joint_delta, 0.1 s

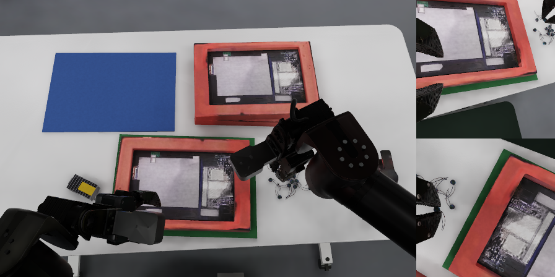R joints -39 -40 56 -103 42 22 91, 426 -178 47, 0 -1 -100, 89 46 0, 8. L joints -12 52 -47 -136 -27 46 -59, 320 93 61, 19 -42 -89, -96 14 -26, 40. Camera 161 -5 859, 39 -2 -92, -1 -100 2

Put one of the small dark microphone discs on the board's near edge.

R496554560436555599544492 L466572588600620338453507
